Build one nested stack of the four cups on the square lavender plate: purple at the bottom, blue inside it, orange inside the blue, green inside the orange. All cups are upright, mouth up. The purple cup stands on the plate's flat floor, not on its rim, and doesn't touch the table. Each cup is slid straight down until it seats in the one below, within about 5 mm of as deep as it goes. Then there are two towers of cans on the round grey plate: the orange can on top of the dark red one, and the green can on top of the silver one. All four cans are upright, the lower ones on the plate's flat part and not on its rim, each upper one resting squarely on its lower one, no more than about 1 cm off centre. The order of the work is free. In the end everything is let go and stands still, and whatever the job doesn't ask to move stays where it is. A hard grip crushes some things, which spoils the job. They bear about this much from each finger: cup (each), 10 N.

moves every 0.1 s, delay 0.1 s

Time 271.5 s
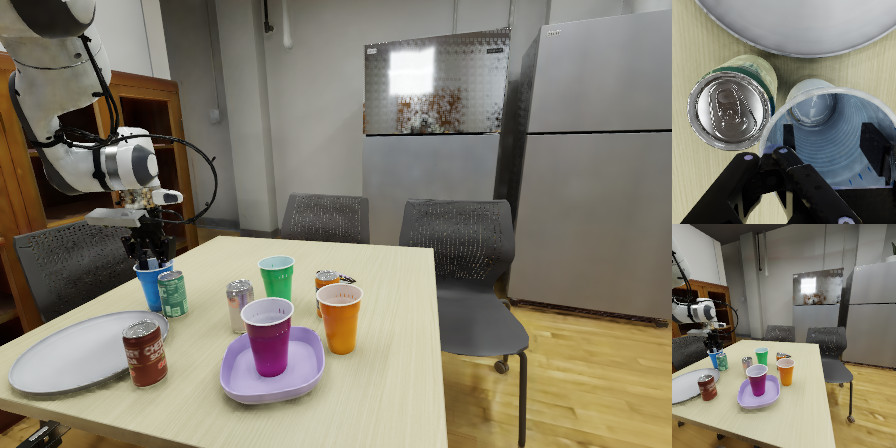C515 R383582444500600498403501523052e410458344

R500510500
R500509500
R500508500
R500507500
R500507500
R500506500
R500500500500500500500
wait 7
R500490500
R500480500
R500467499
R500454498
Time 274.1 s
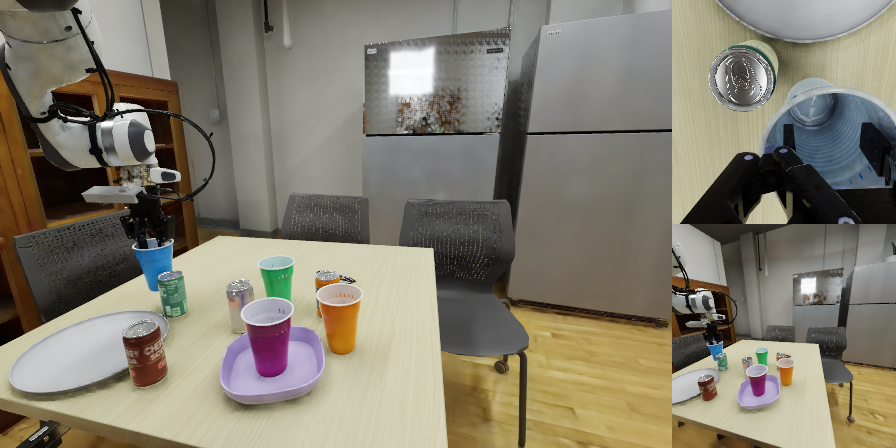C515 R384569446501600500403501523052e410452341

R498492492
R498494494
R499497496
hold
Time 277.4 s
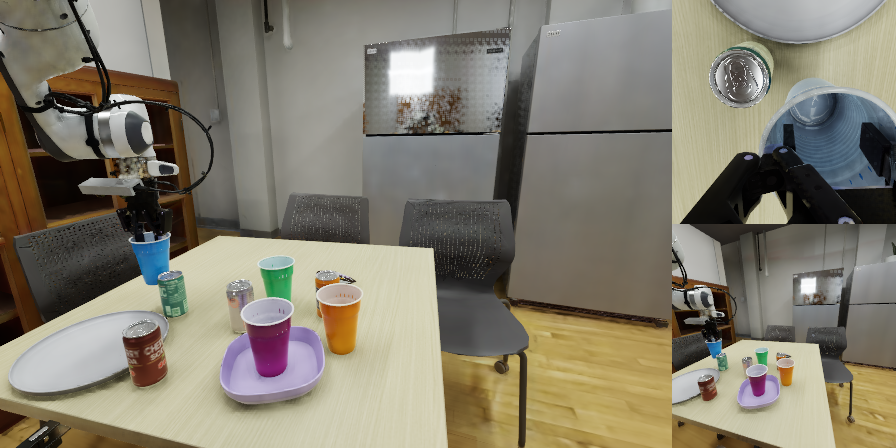C515 R383563446500600501403500523052e410449339

R509427485
R526439471
R542454459
R559472446497500499500
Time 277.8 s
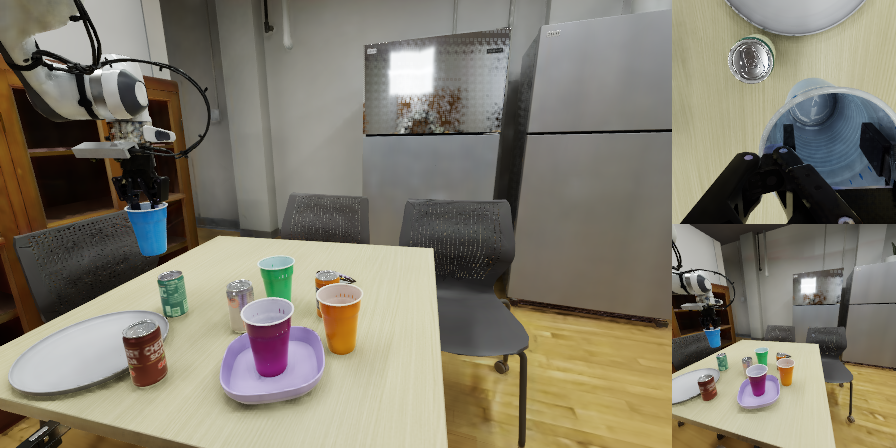C515 R385544446500600502403499523052e412441333

R569484435497501499500
R572491430
R571494429
R570495428
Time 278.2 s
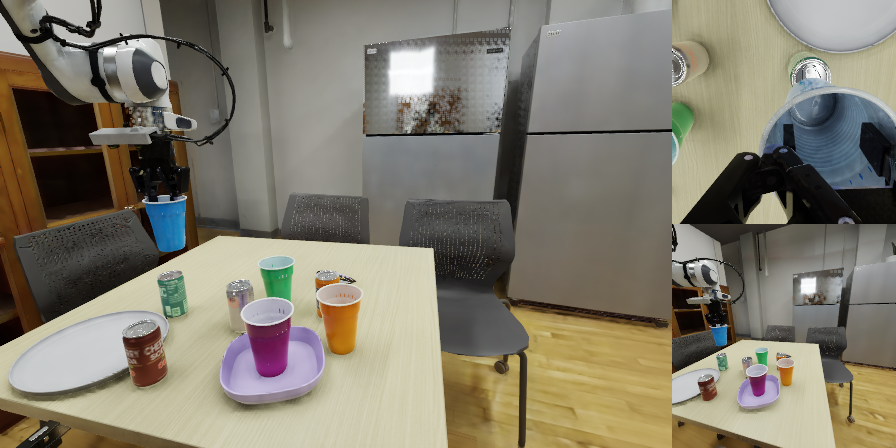C515 R403540434500600499403500524052e418431324

R569495428
R568495429
R567494430
R566494432
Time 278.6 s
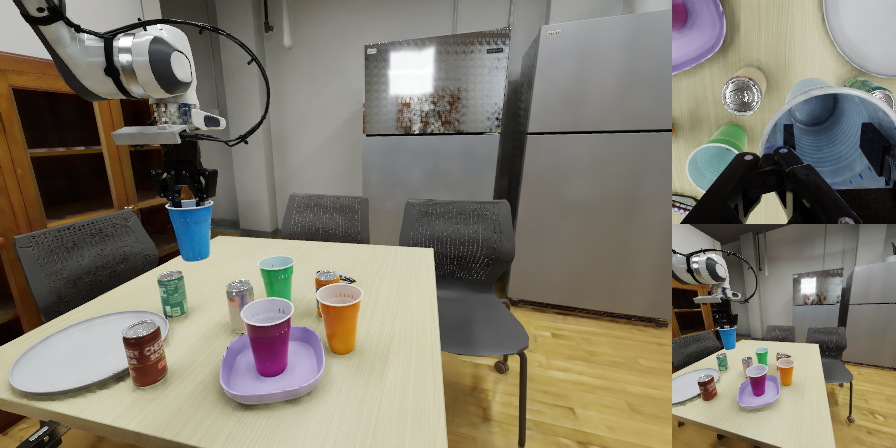C515 R424540418500600498403500524052e423422311

R565494433
R564494434
R564495435
R561499437
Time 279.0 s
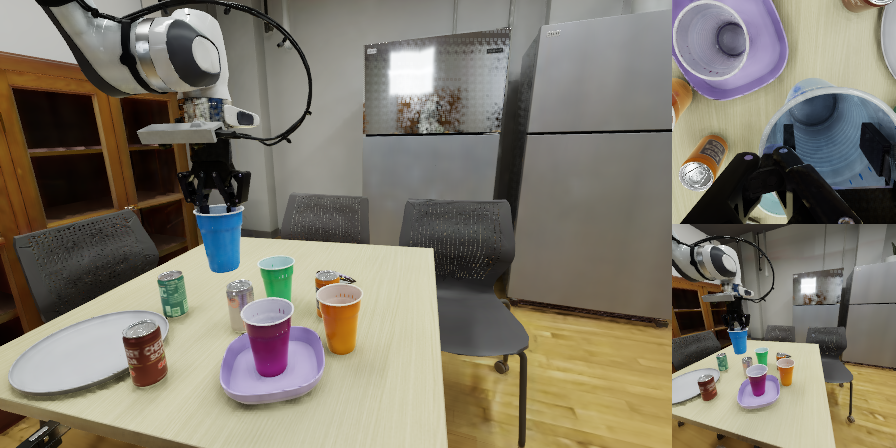C515 R445540402500600498403501524052e426417300

R559503440
R547511449
R536517458
R519518471
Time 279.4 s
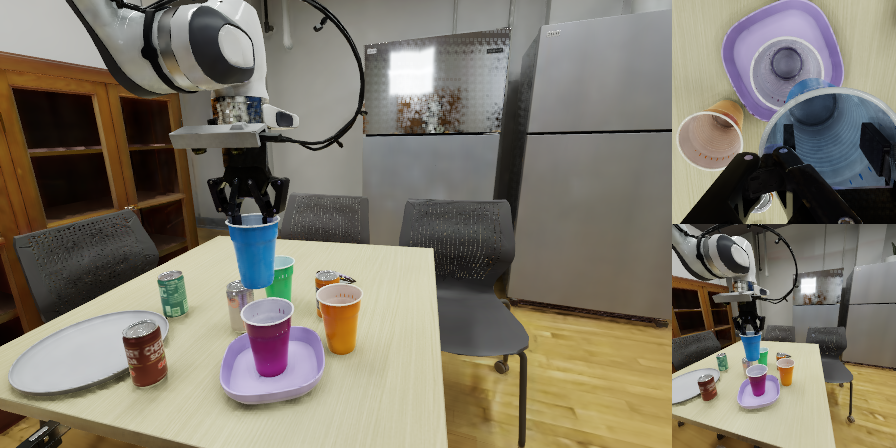C515 R463542387500600498403501524052e428415293

R507517480
R500510488
R499505492
R500510495
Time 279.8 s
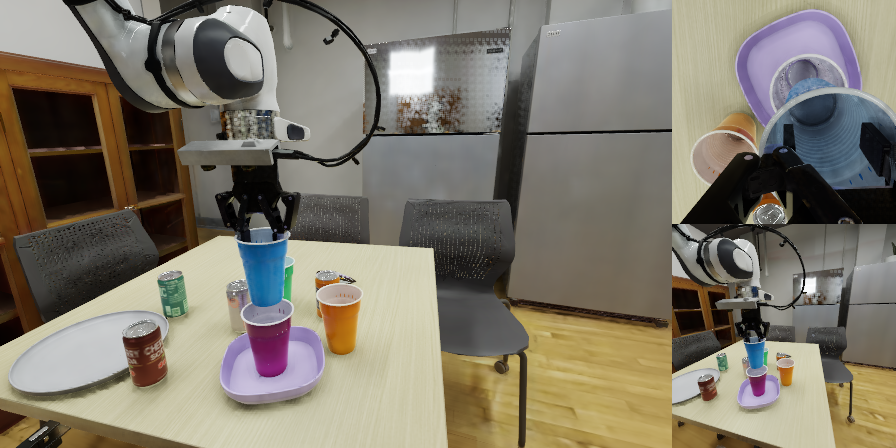C515 R467547382500600499403501524052e429415292

R500517496
R501532496
R501543497
R502551498
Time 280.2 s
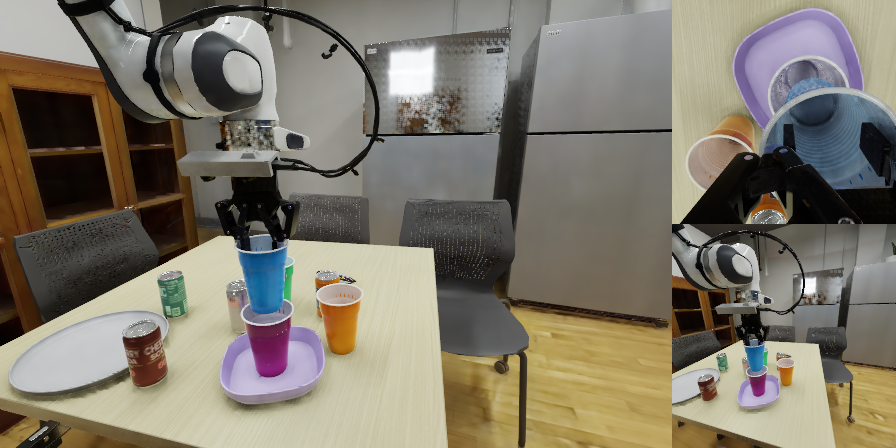C515 R466551382500600500403501524052e430416295

R503554499
R503550500
R503546500
R503538500
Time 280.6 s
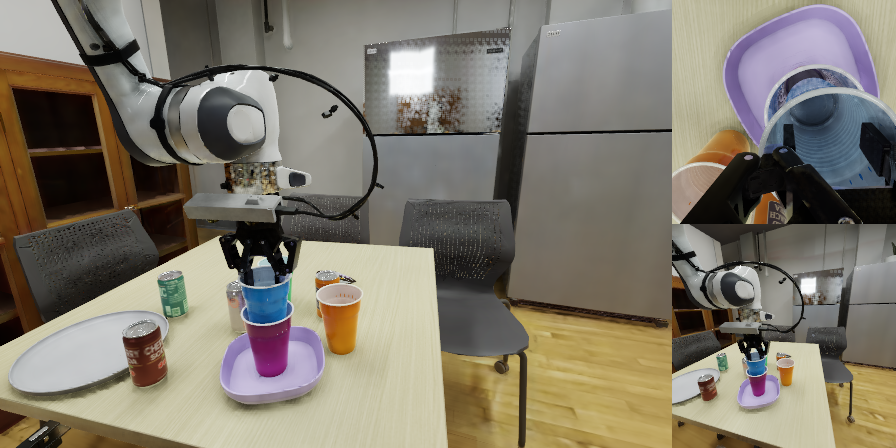C515 R466566382500600500403500524052e433420305

R502531501
R502523502
R502517503
R502510503501500500488
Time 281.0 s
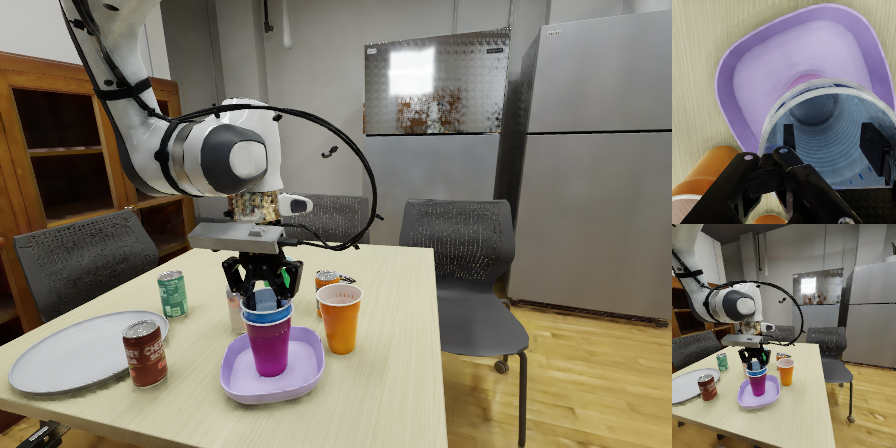C515 R467576381501600499403501524052e436424311

R502506503501500501488
R501502502501500501489
R501501502
R501500502
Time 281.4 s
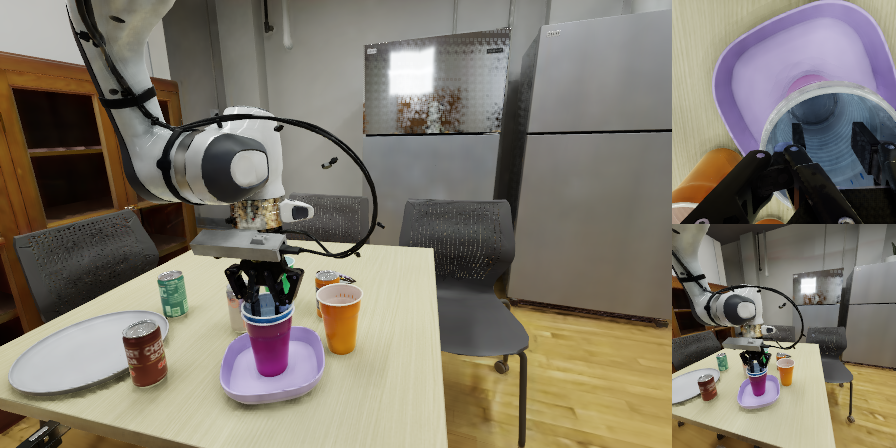C515 R467578382500600500403500524039e436425313

R500500500
hold
hold
hold
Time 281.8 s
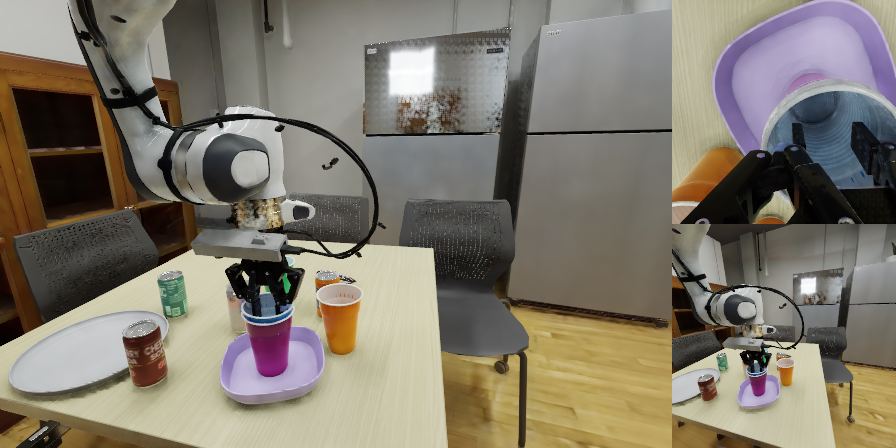C515 R467578382500600500403500524039e437425313

hold
R500493500
R500485500
R500466500
R499447498
R503438498
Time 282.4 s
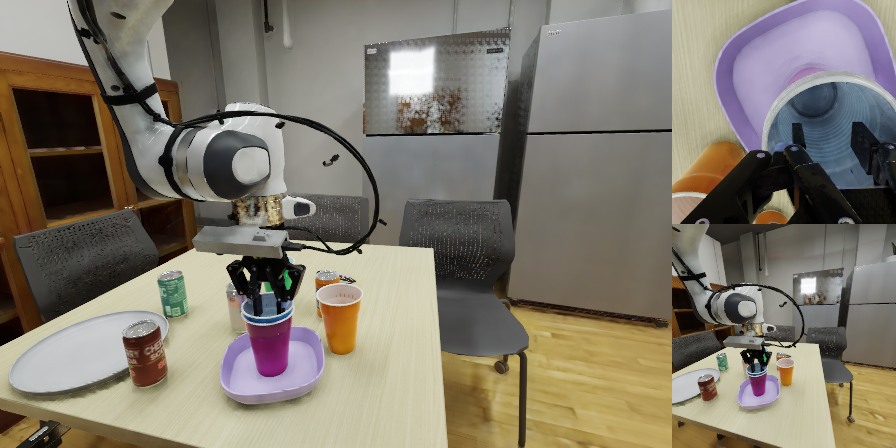C515 R468575383500600501403500524039e436424311

R508436498
R526450504
R544467510
R561484518497500499513
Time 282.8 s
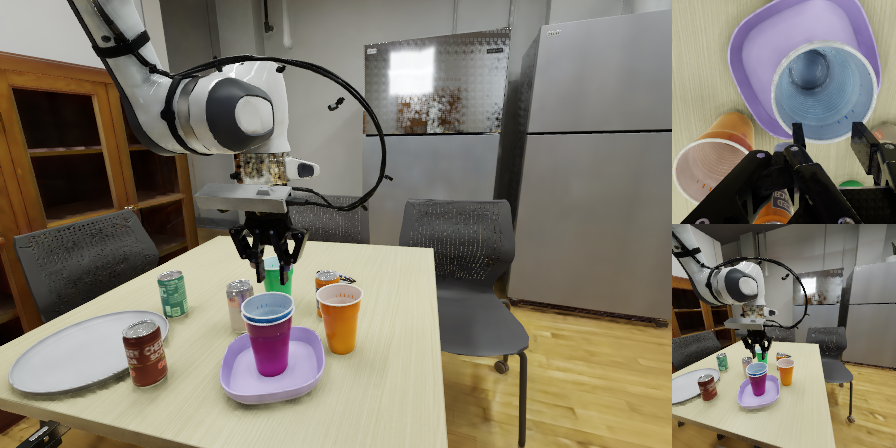C515 R471560386500600503403499524039e434420303

R571496524496500499513
R568510526496500500511
R561520528495500500500
R542531521495500501500
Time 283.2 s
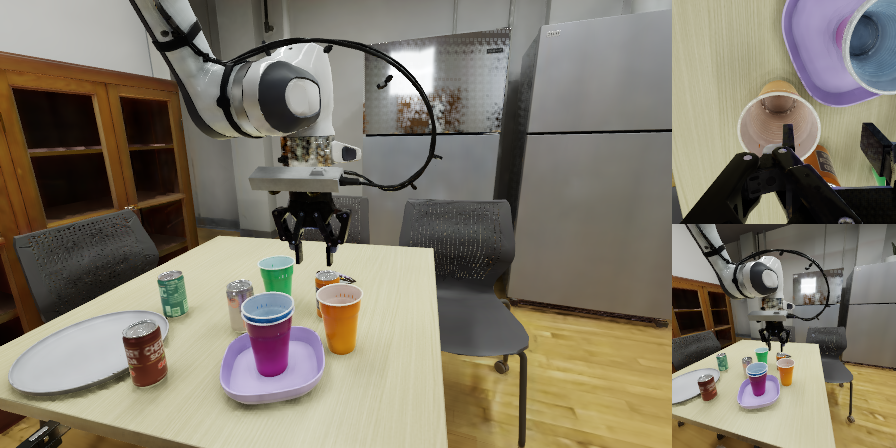C515 R490556392501600504403500524053e439423307

R526538515496499501500
R512533508496499501500
R505525505
R503513504
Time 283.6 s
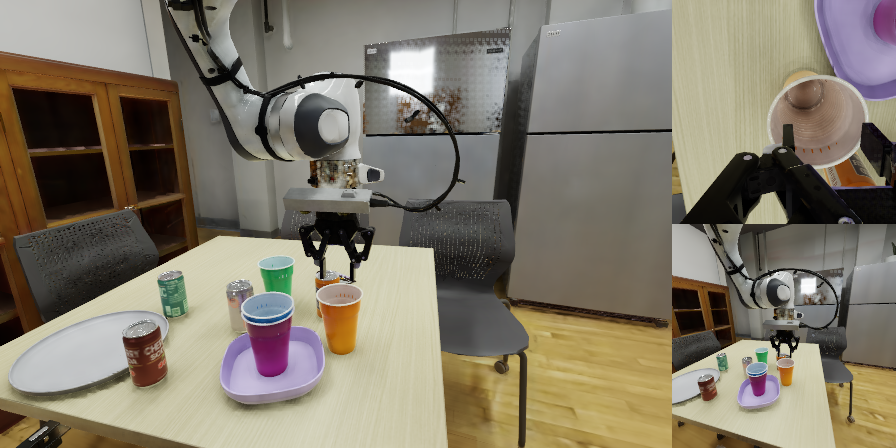C515 R498566396500600500403500524053e446430316

R503504504
R502499503
R502497503
R501498502
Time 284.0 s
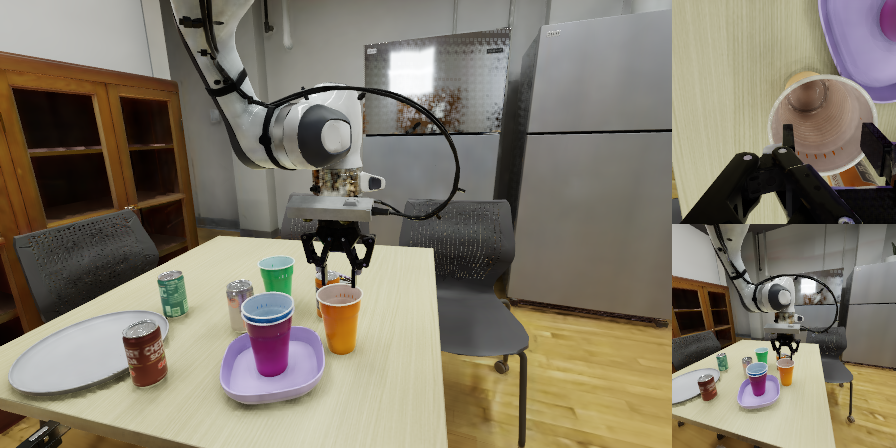C515 R499569396500600500403500524053e447432318

hold
hold
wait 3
R499501499
R498504500
